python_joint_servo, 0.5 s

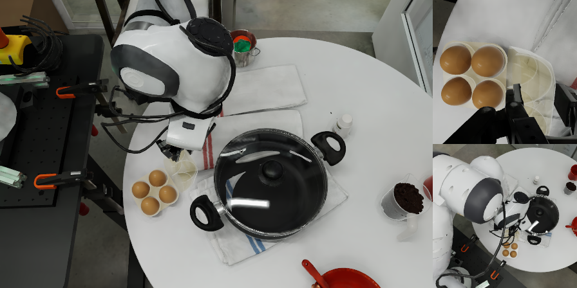R joints 14 38 -12 -140 20 163 41, 378 -31 117, -24 -2 -97, 82 53 -22, 35. Camera 451 -351 765, 0 46 -89, 100 -6 -2
arm.servo_j([0.243, 0.661, -0.216, -2.444, 0.353, 2.839, 0.721])
arm.gripper.move(0.035)

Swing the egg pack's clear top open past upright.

arm.servo_j([0.458, 0.756, -0.342, -2.339, 0.209, 2.662, 0.822])
arm.gripper.move(0.000)
